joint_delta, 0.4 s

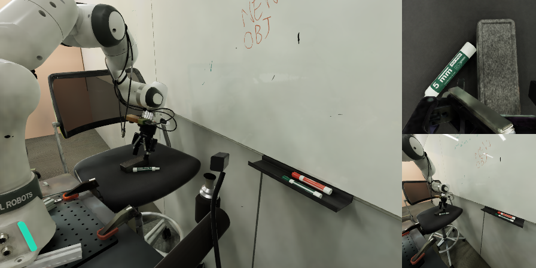R joints 28 54 1 -87 9 116 19, 487 315 -81, -44 -5 -90, -7 100 -2, 80. Camera -7 -585 395, 66 67 -35, 71 -70 0

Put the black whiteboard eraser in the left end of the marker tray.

R499495507461505548489501
